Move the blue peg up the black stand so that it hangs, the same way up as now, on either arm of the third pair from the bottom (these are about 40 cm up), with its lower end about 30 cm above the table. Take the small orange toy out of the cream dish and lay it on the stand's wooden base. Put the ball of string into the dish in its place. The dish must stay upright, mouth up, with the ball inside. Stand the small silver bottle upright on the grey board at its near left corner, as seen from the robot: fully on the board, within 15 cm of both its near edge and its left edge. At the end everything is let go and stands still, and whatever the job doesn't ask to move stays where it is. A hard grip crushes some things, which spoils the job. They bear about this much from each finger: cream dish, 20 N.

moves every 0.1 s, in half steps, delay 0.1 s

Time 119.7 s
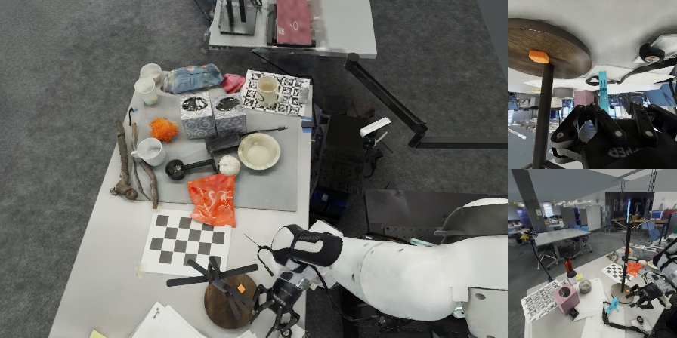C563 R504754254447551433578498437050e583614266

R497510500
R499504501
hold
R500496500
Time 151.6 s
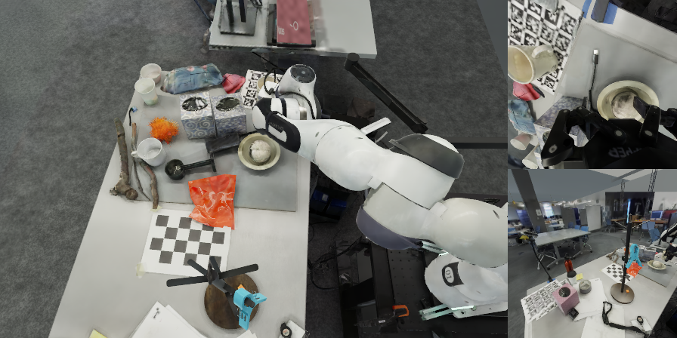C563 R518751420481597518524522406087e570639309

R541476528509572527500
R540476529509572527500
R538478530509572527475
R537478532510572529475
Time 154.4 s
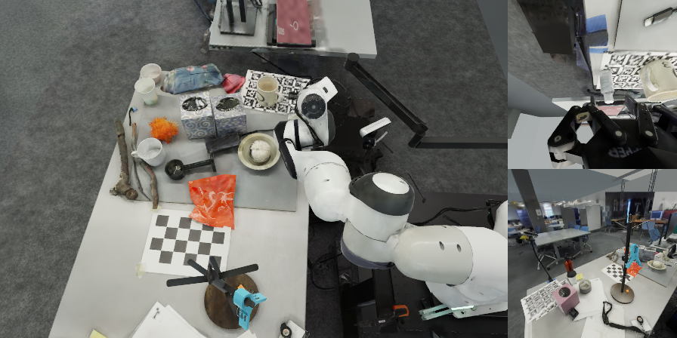C563 R552746455512571570401500517061e564667304

R494500500
hold
hold
hold
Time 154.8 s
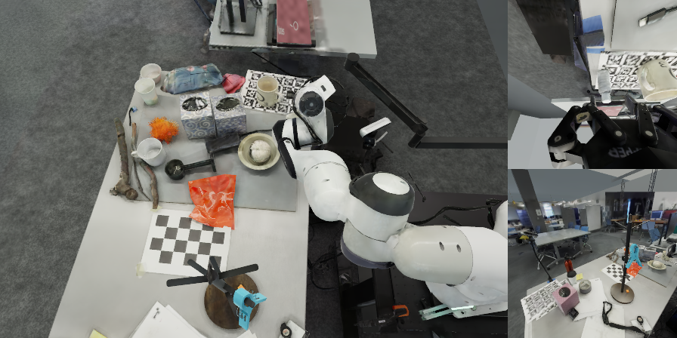C563 R551746455512571569401500517061e564667304

hold
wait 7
R504514513
R506530527
R507550547
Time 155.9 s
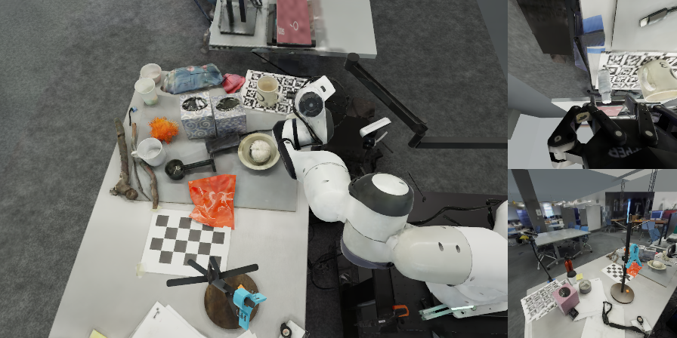C563 R551746456512571569401500517061e565668305

R509566564e528540579
R509574573e534542591
R505574577
R498556569504496504500
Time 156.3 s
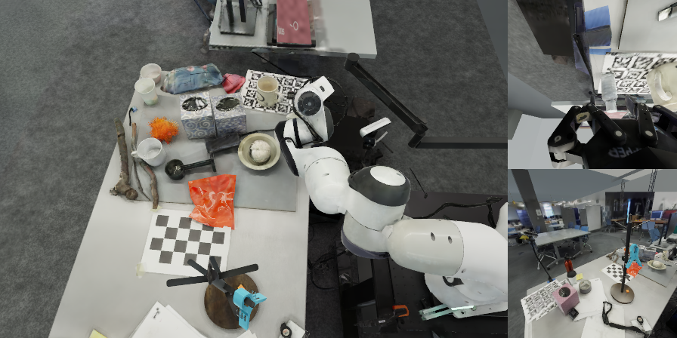C563 R554755462514572568402503518061e567672312

R491544559505496506500
R486534545505496506500
R485528535504496504500e526508547
R486520526504496504500e521498541
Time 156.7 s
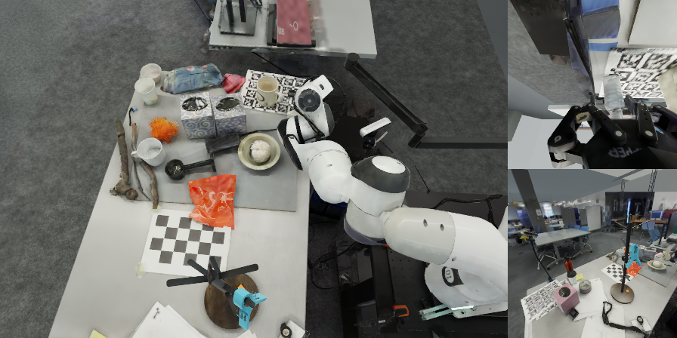C563 R555761469514572568402502518061e571678320

R488514522504496504500
R489508518503496506500
R489504515501498507500
R489502512501498507500
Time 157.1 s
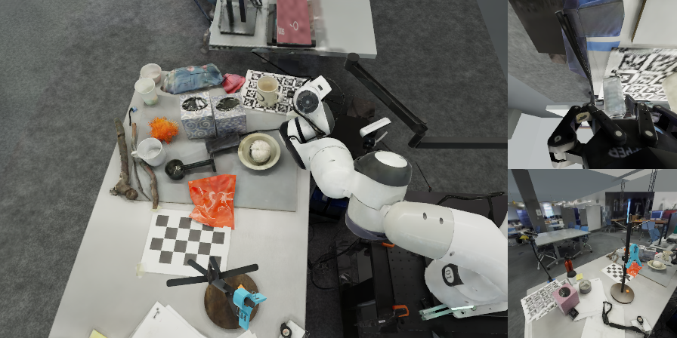C563 R555764471515571568402503518061e573679324

R490502509503498506500e510484520
R491504508503498506500e509484519
R491502505501498507500
R491498505500496508460
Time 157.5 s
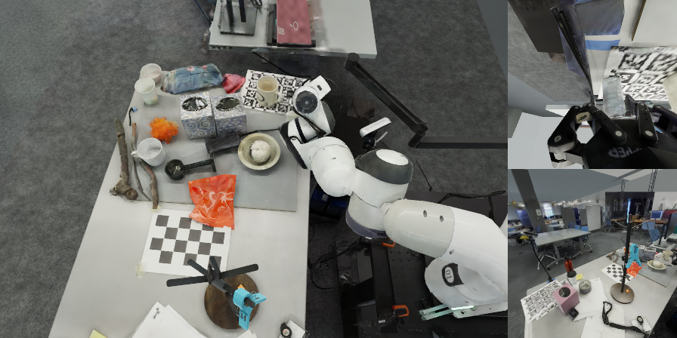C563 R555764472515571569402503518061e574678325

R491494505500498506460
R494494503498498504460
R494496500499498501460
R499500499499498499460
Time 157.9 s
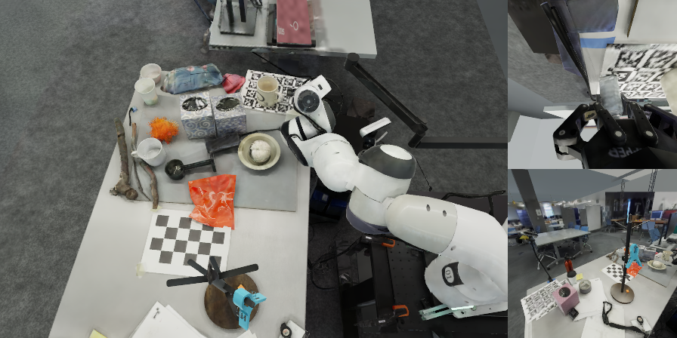C563 R554764473512571569402499518040e574677326

R503502497500498497462
R504502499500498497462
R504502499500498497462
R506502500
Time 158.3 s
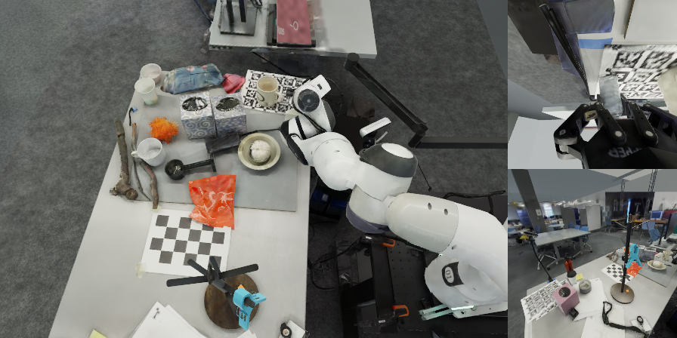C563 R553764473511572569401499517038e574676327

R506502500
R504502499
R504502499
hold
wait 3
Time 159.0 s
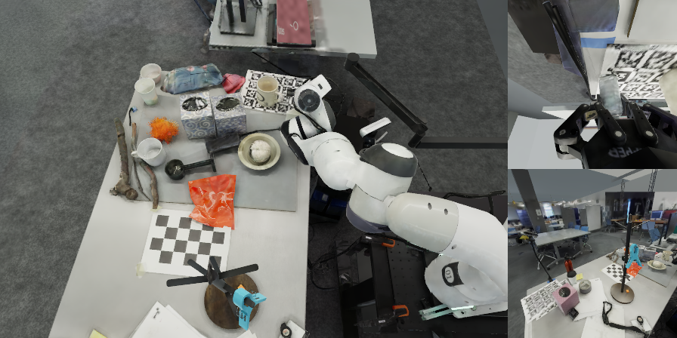C563 R554764473512571569401500516038e574675327

hold
R499476493
R499452487
R491422457
R483396427500500500490
R470406377499498501490
R462426338496496501490
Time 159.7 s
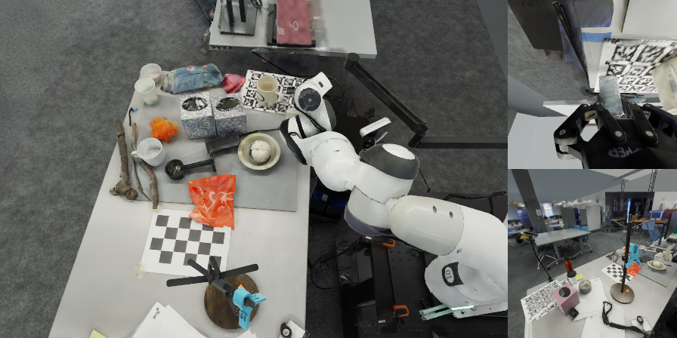C563 R552756469511570571401500515038e571670321

R462450311496496501490
R465466300496494501490
R469472302496494501490
R475470308496496501490
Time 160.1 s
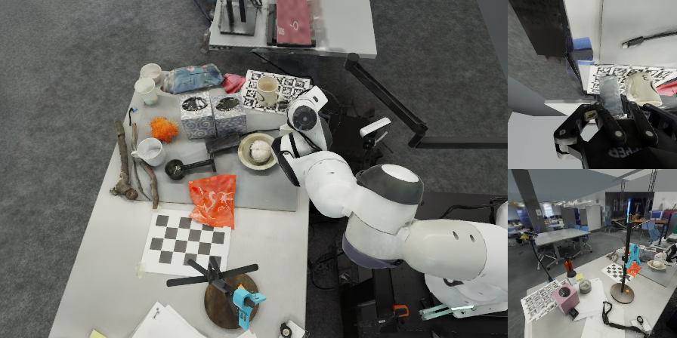C563 R543749444508570571401501510038e564658301

R474470316497496503490
R474472322498496504490
R471476327500498506490e521472341
R469480331501500507490e531488337
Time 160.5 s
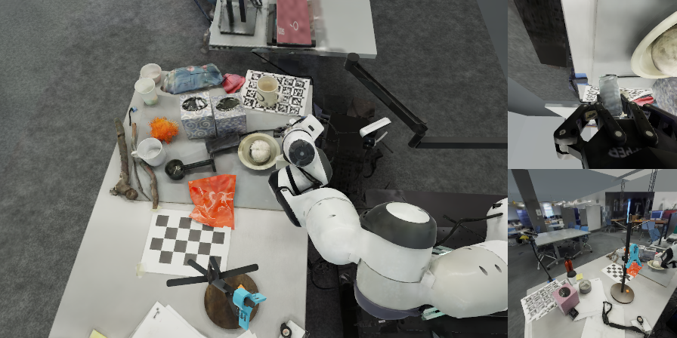C563 R536750416505571570400503504038e564652278

R466482334501500507490
R466486337501502507490
R467488347503502506490
R465488357503502506490
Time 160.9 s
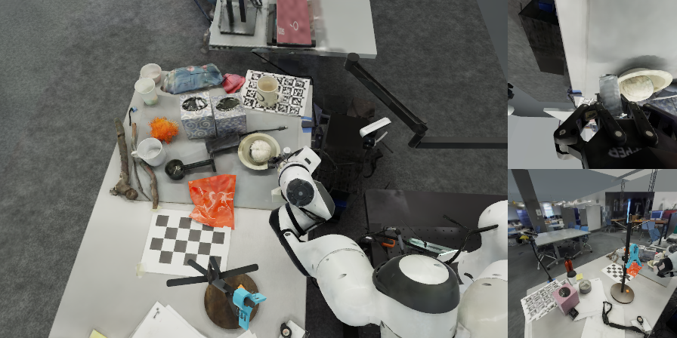C563 R529751388501572569400503498038e569651255

R473500392504504504490
R477514424505506506490e542556419
R486524467505508506490
R490532498505508506490
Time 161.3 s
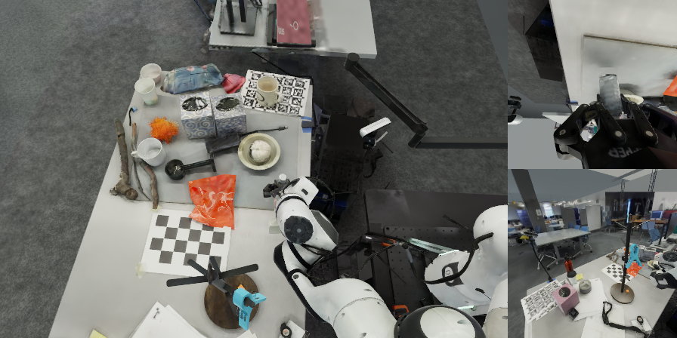C563 R526755367499572569400503495038e577654239

R491530514504510507490
R485524519504510507490
R478514517502508509490
R477510516501508510490
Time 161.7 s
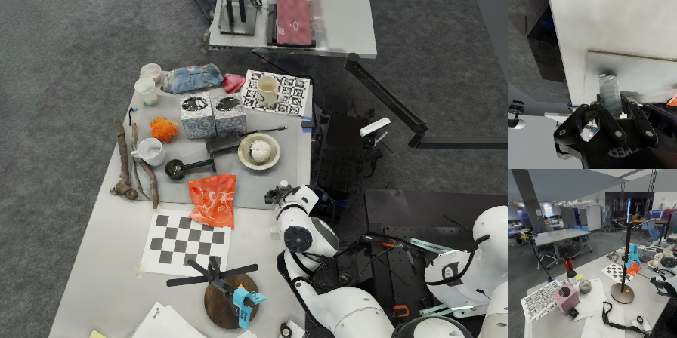C563 R527761365500571570400504496038e578660236

R475506514501508510490
R475502514499508511490
R475498514501508510490
R478496514501506510490
